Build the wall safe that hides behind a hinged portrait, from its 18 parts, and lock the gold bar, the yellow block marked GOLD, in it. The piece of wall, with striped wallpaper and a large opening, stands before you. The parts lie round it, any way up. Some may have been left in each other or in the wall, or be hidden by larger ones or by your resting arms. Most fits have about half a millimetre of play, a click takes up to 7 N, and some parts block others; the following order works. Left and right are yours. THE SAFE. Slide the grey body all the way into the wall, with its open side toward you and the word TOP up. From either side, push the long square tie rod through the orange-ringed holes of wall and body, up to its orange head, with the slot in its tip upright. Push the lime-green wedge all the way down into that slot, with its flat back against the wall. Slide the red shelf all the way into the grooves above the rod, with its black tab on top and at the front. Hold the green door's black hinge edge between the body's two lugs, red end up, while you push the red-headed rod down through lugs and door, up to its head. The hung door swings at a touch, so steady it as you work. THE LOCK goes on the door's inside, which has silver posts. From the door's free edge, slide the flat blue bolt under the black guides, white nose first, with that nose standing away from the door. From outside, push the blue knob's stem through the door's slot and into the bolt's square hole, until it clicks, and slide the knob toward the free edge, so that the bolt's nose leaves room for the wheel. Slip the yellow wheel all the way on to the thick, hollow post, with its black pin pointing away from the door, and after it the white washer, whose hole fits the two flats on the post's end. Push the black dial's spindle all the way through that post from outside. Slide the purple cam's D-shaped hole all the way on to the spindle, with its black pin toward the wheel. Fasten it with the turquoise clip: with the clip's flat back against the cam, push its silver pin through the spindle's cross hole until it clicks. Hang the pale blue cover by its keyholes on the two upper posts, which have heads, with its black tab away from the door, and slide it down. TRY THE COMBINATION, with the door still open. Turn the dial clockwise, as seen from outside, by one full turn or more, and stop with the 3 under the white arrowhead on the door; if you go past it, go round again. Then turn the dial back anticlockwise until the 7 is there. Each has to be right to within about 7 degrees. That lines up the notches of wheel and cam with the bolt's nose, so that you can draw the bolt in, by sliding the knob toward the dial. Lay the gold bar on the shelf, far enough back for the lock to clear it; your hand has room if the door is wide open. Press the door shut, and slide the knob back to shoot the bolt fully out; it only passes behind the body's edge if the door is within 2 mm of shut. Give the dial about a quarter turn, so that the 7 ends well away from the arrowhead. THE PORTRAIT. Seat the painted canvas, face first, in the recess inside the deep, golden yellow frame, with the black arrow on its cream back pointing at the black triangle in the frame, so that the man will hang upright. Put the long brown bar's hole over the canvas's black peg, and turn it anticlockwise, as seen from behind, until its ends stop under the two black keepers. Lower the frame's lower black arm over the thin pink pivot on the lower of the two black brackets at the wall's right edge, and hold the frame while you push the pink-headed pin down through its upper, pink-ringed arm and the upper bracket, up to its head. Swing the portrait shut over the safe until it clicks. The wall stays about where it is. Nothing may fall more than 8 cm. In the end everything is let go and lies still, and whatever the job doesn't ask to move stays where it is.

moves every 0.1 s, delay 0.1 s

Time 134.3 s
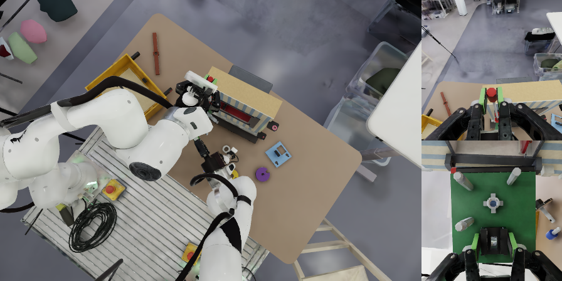C583 R480771291450496587504600507045e503684157 L498693316540550577589499454016e354682252

R503499502497500502490
R503499503497500501490
R503499503497500501490
R503499503497500501490
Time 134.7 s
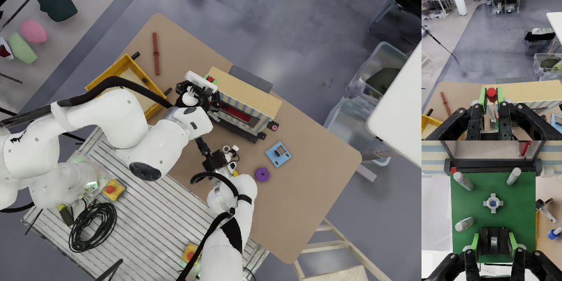C583 R481770293450498587502600503045e504683156 L498693316540550577589499454016e354682252

R502500501
R502500500
hold
hold
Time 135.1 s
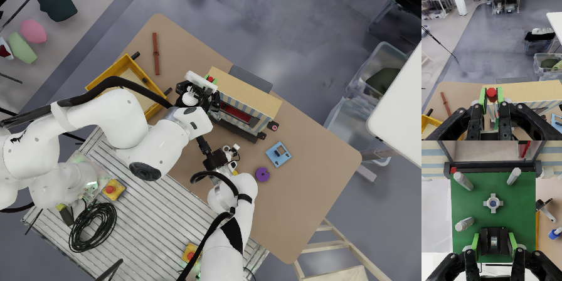C583 R481769293450499587501600501045e504683156 L498693317540550577589499454016e354682252

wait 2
L501503502
L502505504
L503507505
L502506504
L501505504
L501504503
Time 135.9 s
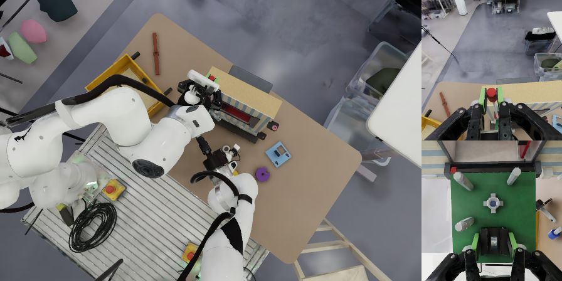C583 R481769293450500587501600501045e504683156 L499695318540550577589499454016e355682253

L501503502
hold
hold
hold
